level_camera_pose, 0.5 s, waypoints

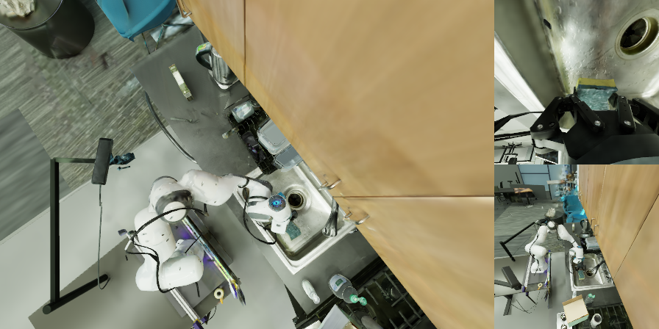R 211 1257 -135, 25 91 -33, 85 -5 52, 61. Camera 1367, 1 99 14, 100 -1 0
R553814216525591467585495552061

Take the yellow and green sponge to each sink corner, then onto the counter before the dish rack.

R528794227516598490546501589021
